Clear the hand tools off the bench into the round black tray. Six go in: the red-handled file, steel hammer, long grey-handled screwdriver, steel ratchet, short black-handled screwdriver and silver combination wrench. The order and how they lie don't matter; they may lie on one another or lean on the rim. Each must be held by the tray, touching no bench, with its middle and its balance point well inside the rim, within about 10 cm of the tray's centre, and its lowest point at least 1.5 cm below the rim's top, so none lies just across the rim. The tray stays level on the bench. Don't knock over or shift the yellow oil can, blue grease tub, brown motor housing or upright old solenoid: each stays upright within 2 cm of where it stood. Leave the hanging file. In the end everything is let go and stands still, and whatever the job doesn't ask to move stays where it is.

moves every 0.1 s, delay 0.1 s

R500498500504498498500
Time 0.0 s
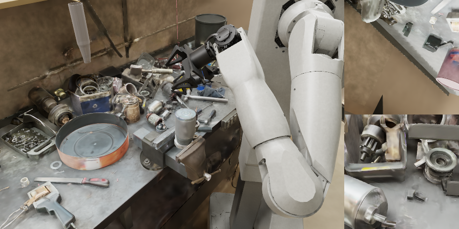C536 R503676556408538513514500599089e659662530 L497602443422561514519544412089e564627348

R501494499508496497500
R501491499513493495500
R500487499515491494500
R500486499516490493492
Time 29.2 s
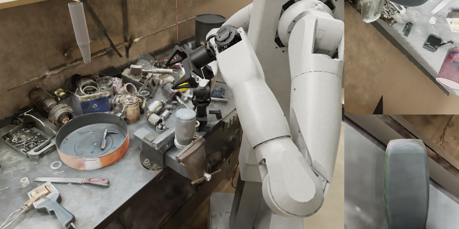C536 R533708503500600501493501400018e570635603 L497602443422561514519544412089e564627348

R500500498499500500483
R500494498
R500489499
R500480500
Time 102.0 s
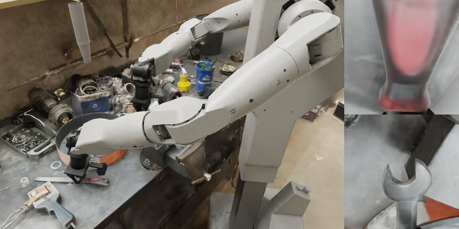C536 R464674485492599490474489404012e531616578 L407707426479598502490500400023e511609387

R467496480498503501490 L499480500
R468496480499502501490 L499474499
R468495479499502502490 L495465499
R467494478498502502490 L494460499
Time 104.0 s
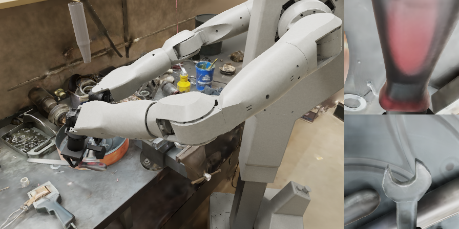C536 R421694465485598485460481410012e520614527 L408683426473596503490500401023e513598373

R502507497
R500506497
R500507498
R501508498
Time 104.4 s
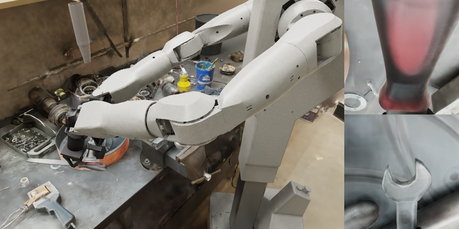C536 R421696464485598485461480410012e520615524 L408683426473596503490500401023e513598373

R502508498
R502508498
R501504497
R501501498
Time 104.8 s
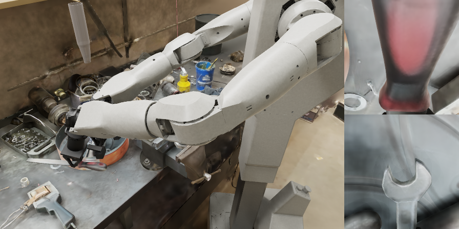C536 R421699464486598485460480410012e521615523 L408683426473596503490500401023e513598373

R501499497
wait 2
R500500500500500500515
R500500499500500500515
R500500499500500500513
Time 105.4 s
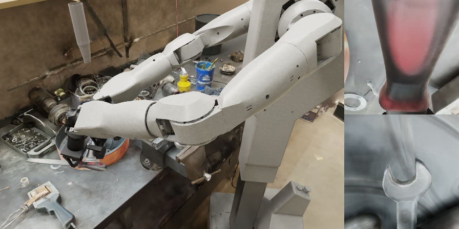C536 R421699464486598485461481410024e521615522 L408683426473596503490500401023e513598373

hold
hold
hold
hold
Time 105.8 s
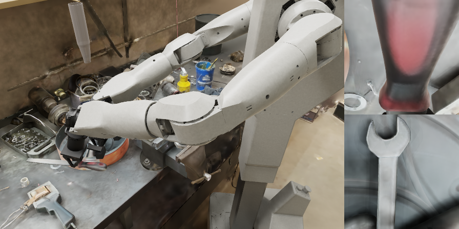C536 R421699464486598485461481410026e521615523 L408683426473596503490500401023e513598373

R501491502
R503482503
R502472505
R499467511
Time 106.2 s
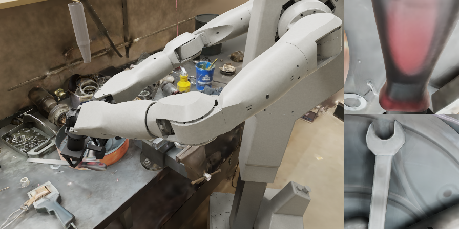C536 R424694462487598484463481409026e520615528 L408683426473596503490500401023e513598373

R496461511501501501514
R495459508500501501514
R500462510500501501508
R505466515
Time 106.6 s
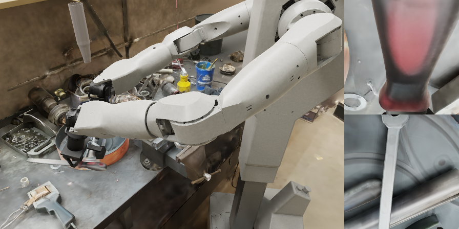C536 R424679465486598485462481409039e518612539 L408683426473596503490500401023e513598373

R511476526501501500500
R512485537503502500500
R514492543503502499500 L501500509500497499490
R515493540502502499500 L501500518500495499490
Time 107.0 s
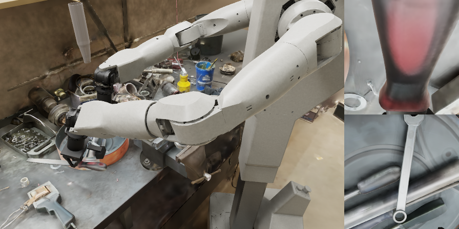C536 R430671475486598488463484409039e519611552 L408682425473596502492500400023e513598374

R516495537502502499500 L502500532501495499490
R518497536502501499500 L505501540501494498490
R519498536502501499500 L506502543501493498490
R519497537503501499500 L505501543501494498490
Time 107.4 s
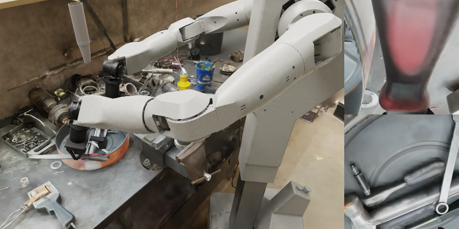C536 R437669487487599491463486408039e523611567 L409681438474597500503501400023e510600380

R518497538503502499500 L505502541500494498490
R518497536e516504533 L505501540500493498490
R519499536502501499500e517503532 L505501540500492498490
R520501537503501499500 L505502540501493499490
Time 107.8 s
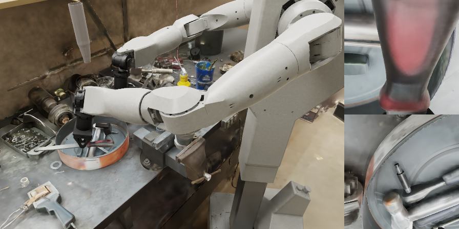C536 R445667500487599493462489408039e529611580 L411681453477597497515501401023e506602390

R519501538503501499500 L504502540500493499490
R518499537503502499500 L505502539500492498490
R519500538503502499500 L505502540500492499490
R520500537 L505503541500493500490
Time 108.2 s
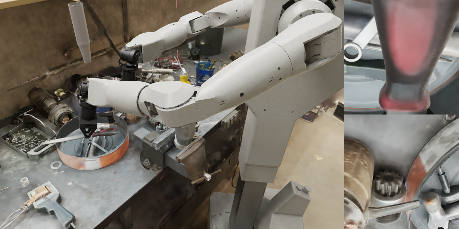C536 R452666513488599497462493408039e536610591 L412681468478597495527501404023e504605400

R520501537502501499500 L504514534498494504490
R518501535503501499500 L504521528497495507490e502519523
R512501524 L503518516497498505490e504516514
R509501517e506490514 L507525507497500504490
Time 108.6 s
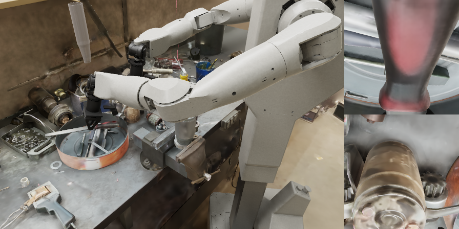C536 R459666525488599500460495408039e542609600 L413684480471595491533501406023e503608409

R509501513501501499500e504490511 L502523500497500507490
R507498512 L499519498497500507490
R501495512 L501515501498500505490
R500496509 L502509501498500503490
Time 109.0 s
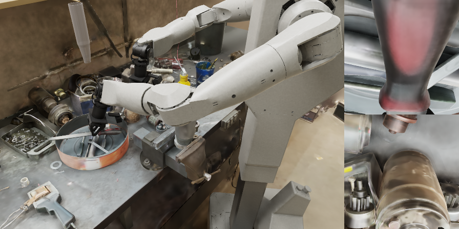C536 R462668528489599501461497408039e544607604 L413692478463592487535501406023e505612410

R500498504 L502508502498501503490
L501508502498501503490
R500498501e497492502 L501510502499501503490
Re497491502 L502511502499501503490
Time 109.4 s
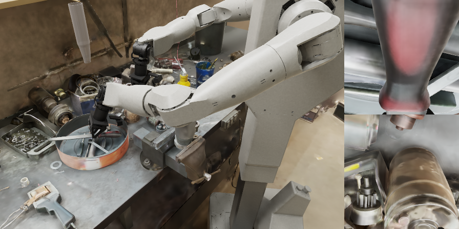C536 R463668529490599501461497408039e545606605 L412694479460590486534501406023e505614411

R498496502 L502510500498500503490
R498497502 L501509500498500503490
L501507502
R501502500 L501504501
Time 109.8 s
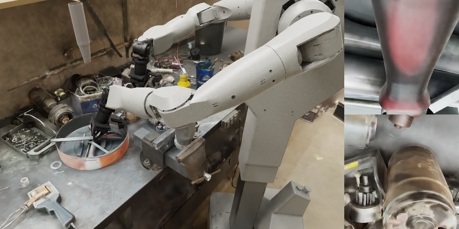C536 R462667529489599501461496408039e545605605 L413698479457589484534500406023e506615411

hold
hold
hold
hold
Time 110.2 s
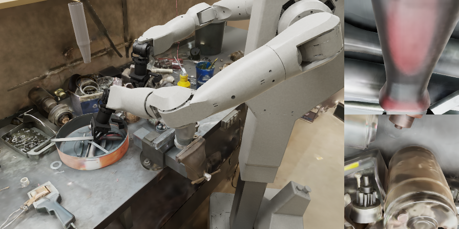C536 R462667529489599501461497408039e544605605 L413698479456589484534500406023e506615411

L500501500499501501514
L501501500500500500514
L500501500500500500513
hold
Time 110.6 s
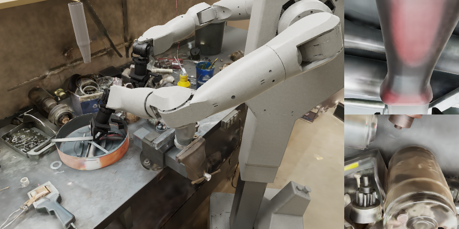C536 R462667529489599501461496408039e544604605 L412697479456588484534500406035e506615411

hold
hold
hold
L501491500
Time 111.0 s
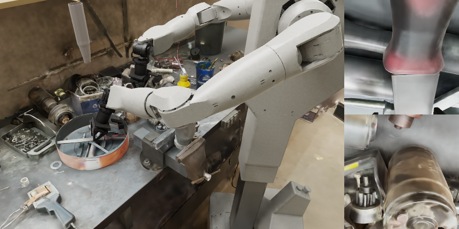C536 R462667529489599501461496408039e544604605 L412697479456588484534500406035e506615411

L500482500
L500471500
L498463498
L500460498502500497500
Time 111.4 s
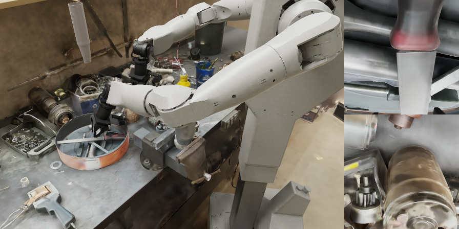C536 R462667529489599501461496408039e544604605 L414689480456588484534500406035e505612409

L502461499502500495500
L505463500503500493500e498491492
L507464502504500490500e498493494
L511467503505500488500
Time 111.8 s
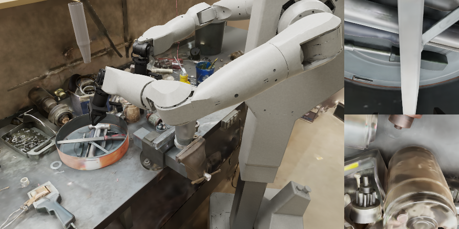C536 R462667529489599501461496408039e544604605 L415672481466593489534502406035e503607405

L513471502504500487500
L510472502504500489500
L507475502504500491500
L503485500502500495500
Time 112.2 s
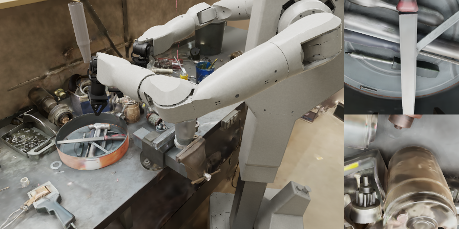C536 R462667529489599501461496408039e544604605 L421663483482598494534501406035e502604405

L500495498
L500501497
L501503497
L500502497
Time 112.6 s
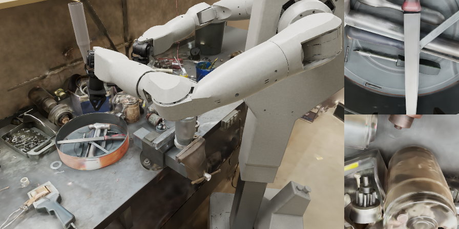C536 R462667529489599501461496408039e544604605 L420660483483598496534502406035e501602405

L500501497
hold
hold
hold
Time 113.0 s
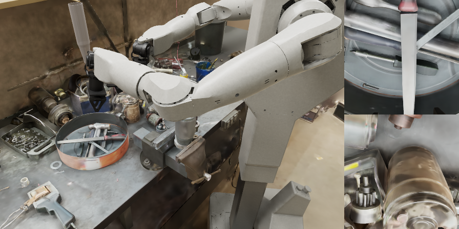C536 R462667529489599501461496408039e544604605 L420660483483598495534501406035e502603405

hold
hold
hold
hold
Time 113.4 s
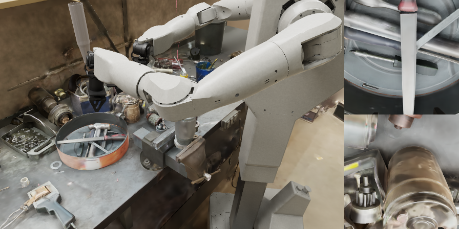C536 R462667529489599501461496408039e544604605 L420660482483598495534501406035e502603405

hold
hold
hold
hold
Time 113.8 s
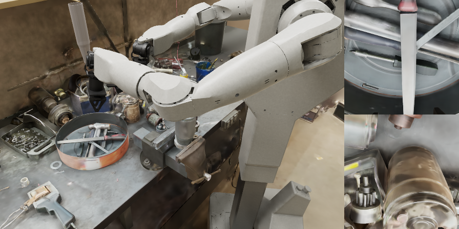C536 R462667529489599501461496408039e544604605 L420660482483598495534501406035e502603405

hold
hold
hold
hold
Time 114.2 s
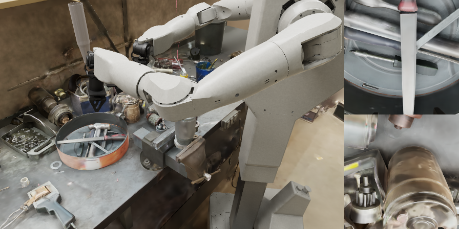C536 R462667529489599501461496408039e544604605 L420660482483598495534501406035e502603405

done
